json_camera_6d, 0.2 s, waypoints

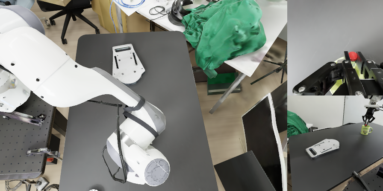R -47 207 799, -24 5 97, 86 -45 24, 17. Camera 927, 0 -46 -89
{"arm": {"position": [-0.047, 0.207, 0.799], "rotation": [-0.448, -0.891, -0.068, 0.861, -0.451, 0.237], "gripper": 0.017}}

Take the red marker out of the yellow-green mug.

{"arm": {"position": [-0.052, 0.189, 0.775], "rotation": [-0.447, -0.892, -0.068, 0.860, -0.450, 0.239], "gripper": 0.000}}
